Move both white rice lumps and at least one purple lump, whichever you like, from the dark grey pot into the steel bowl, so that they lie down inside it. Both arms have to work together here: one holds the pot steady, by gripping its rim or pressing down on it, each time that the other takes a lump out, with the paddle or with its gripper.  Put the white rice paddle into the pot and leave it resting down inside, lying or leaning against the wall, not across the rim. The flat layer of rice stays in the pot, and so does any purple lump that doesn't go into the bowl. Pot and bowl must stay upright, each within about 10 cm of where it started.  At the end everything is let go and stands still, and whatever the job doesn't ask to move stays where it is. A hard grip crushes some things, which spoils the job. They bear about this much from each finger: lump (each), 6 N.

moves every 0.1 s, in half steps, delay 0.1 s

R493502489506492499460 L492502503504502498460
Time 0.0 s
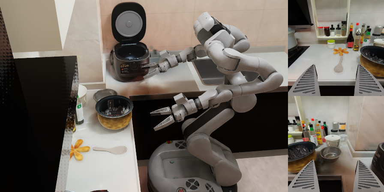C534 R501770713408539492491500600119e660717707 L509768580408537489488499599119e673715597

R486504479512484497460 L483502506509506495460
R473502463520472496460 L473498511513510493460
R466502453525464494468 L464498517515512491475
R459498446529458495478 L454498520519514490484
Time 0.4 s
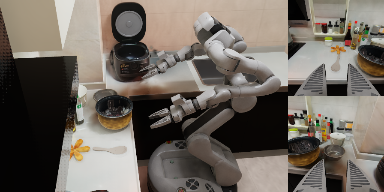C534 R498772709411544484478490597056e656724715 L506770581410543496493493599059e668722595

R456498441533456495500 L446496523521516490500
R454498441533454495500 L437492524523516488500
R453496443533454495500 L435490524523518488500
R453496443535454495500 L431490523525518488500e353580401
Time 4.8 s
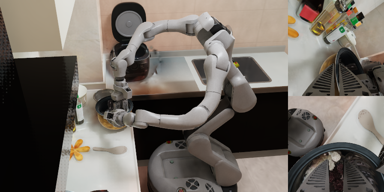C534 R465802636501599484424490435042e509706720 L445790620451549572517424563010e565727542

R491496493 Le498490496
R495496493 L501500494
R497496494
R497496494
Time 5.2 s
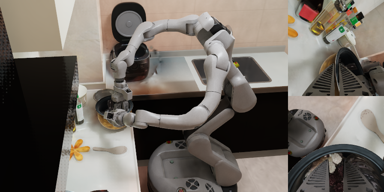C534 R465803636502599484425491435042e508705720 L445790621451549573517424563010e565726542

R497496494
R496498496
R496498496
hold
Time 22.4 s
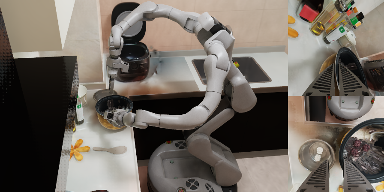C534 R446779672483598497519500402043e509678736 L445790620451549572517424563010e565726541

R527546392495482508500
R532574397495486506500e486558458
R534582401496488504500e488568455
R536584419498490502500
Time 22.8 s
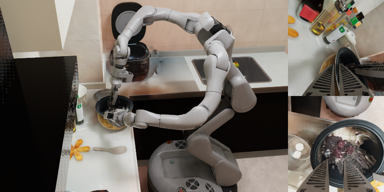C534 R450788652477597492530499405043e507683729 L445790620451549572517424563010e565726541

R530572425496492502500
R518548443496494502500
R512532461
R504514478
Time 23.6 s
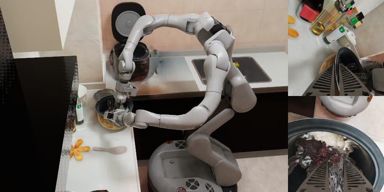C534 R456802638476597489536498407043e506694720 L445790620451549572517424563010e565726541

hold
hold
R496512498
R492528497
R488542497
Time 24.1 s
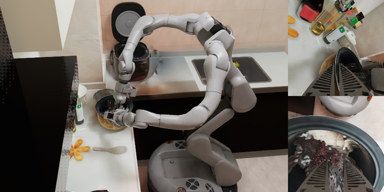C534 R455803637476596488536497407043e506695719 L445790620451549572517424563010e565726541

R490550501
R496544502
R500534502
R502520504
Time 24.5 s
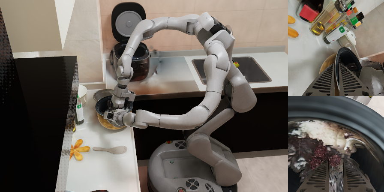C534 R452811636476596488535497406043e507699716 L445790620451549572517424563010e565726541

R503510506
R501506506
R501506506
R501504506
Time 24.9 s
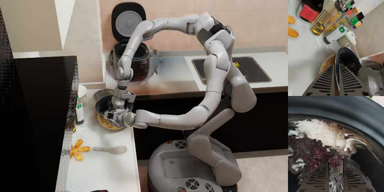C534 R452812636476596488535497407043e507700715 L445790620451549572517424563010e565726541

R503504506
R502502504
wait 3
R500500502500498500486
R500500500500498500486
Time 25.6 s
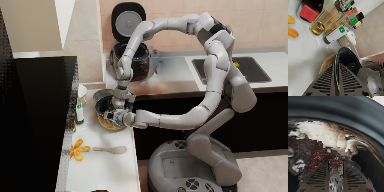C534 R453813636476596488536498407039e507700715 L445790620451549572517424563010e565726541

R498500500500500500494
hold
hold
hold
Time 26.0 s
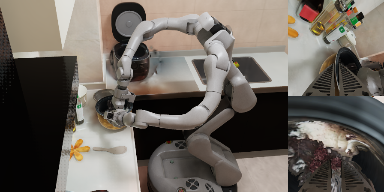C534 R453813637476596488536498407028e507700716 L445790620451549572517424563010e565726541

R504476502
R509454507
R491424531
R473404552498502504500
R461392569
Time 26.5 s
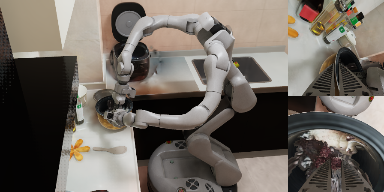C534 R454804641477597489537498407028e507694721 L445790620451549572517424563010e565726541

R459388572
R454392582496502504500e515458568
R453400588e521468570
R451436610
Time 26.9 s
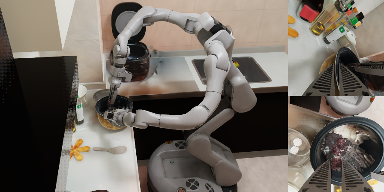C534 R447784656476596487536497407028e509684734 L445790620451549572517424563010e565726541

R446456615496502504500
R451508610496502504500
R458554600496502504500
R477584574e519560530
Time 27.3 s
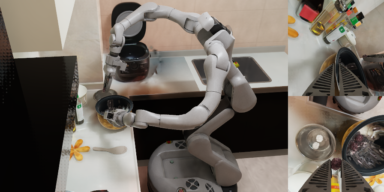C534 R436780677473595485537496407028e513683745 L445790620451549572517424563010e565726541

R489594555e514562517
R499578534
R498554520
R497526510
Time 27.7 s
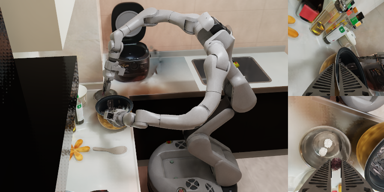C534 R433795687473595484536495407028e515692748 L445790620451549572517424563010e565726541

R502512504
R500504502
hold
R500504502
R500504502
hold
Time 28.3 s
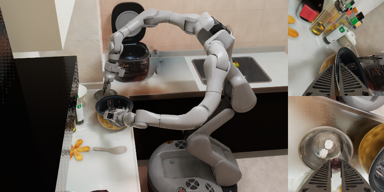C534 R433797688473595484536495407028e516694748 L445790620451549572517424563010e565726541

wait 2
R500522502
R502544502
R504568498
R504580496
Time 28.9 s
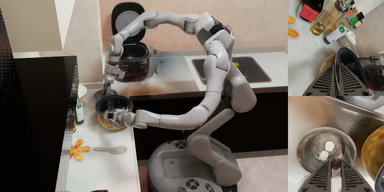C534 R433803689473595484536495407028e516697748 L445790620451549572517424563010e565726541

R506566497
R505548494
R502524496498500500515 L500500500500500500536
R502508496498500500515e504512500 L500500500500500500536
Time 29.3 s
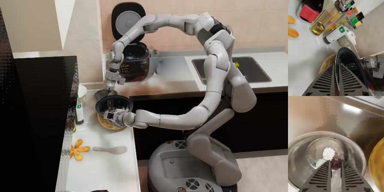C534 R433814689473595484536495407032e516702745 L445790620451549572517424563016e565726541

R500502498500500500508 L500500500500500500522
hold
hold
R500496498
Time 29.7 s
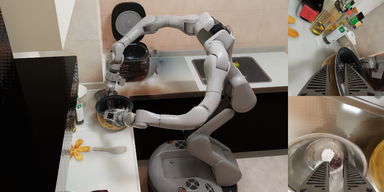C534 R434815689473595484535494407042e516704745 L445790620451549572517424563044e565726541

R498496498
R498496496
hold
hold
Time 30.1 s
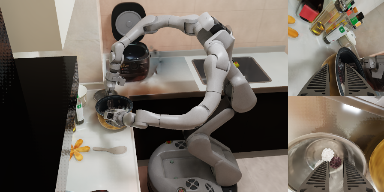C534 R434815689473595484536494407042e517703746 L445790620451549572517424563044e566725541

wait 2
R506480503 L510490483
R511460507 L522478464498500500500
R512436521 L514496439478500496500
R513422531 L500524420456498494500
R510418543 L474534421444500495500
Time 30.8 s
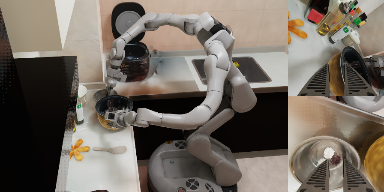C534 R437807691474595484536495407042e518699750 L447791610452558566515432571044e566722539

R507422553 L461546430438500494500
R504428559 L447544430436500496490
R504434557 L444546432438502494490e408460535
R504448543e523490528 L446542438446502493495e410456541
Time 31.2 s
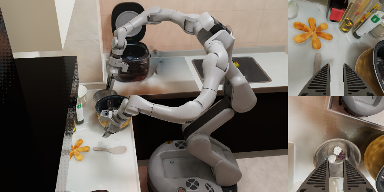C534 R439793701474595484536495407042e523693758 L442805594457584533512469594037e555717543

R501462532e518496520 L434528431452500497500
R506492523 L457526464470500499500
R503500510 L479524492488500501500
L490516497e487488507
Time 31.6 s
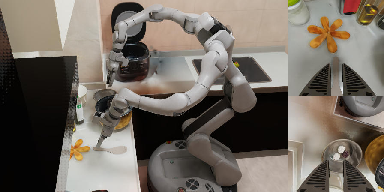C534 R439787706473595484536495407042e525691761 L433814583460591507512497599034e541712550

L494504503e492486501
L488488495
L496494498
hold
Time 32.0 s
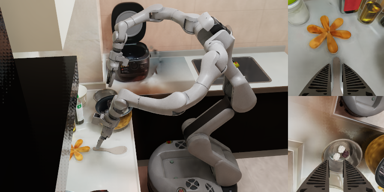C534 R439787706473595484536494407042e525691761 L433816583460591506512499599034e540711551

hold
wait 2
L498504500
L498508502
L500512500
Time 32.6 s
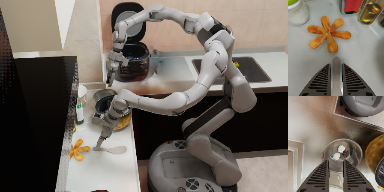C534 R439786706473595484536494407042e526691761 L432816583459591507512498599034e540711551

L502512500498502498500e492486501
L502514500e492484501
L492502497
L498506500
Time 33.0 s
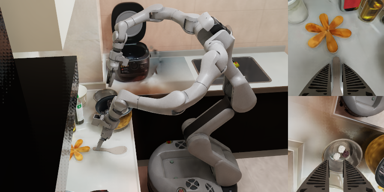C534 R439787706473595484536494407042e526691761 L433818583460591506513499599034e539710552

L502510500
L502512500
L502516500
L504512500
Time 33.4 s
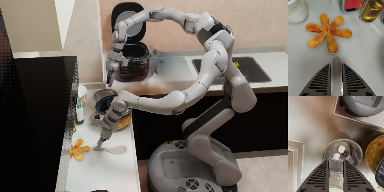C534 R439787706473595484536494407042e526691761 L432819583460591506512499599034e538709552

L504512500e498490498
L504512500e498488498
L494500495
L498504500
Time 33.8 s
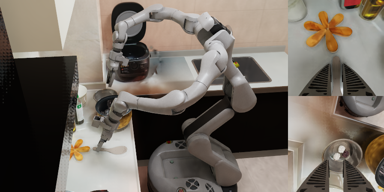C534 R439787706473595484536494407042e526691761 L432821583460591506513499599034e538709552

L502506500
L502506500
L502506502
L502508500
L502508500
L502508500
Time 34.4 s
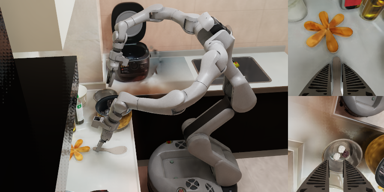C534 R439787706473595484536494407042e526691761 L432821583460591506512499599034e538709552

L500500500
hold
hold
L502504500
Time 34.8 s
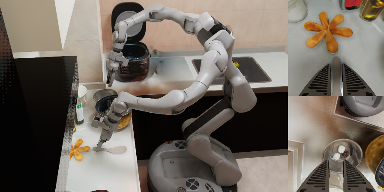C534 R439787706473595484536494407042e526691761 L432821583460591506512499599034e537708552

L502504500500500500466
L502502498500500500466
L502502498500500500478
L502502500500500500478
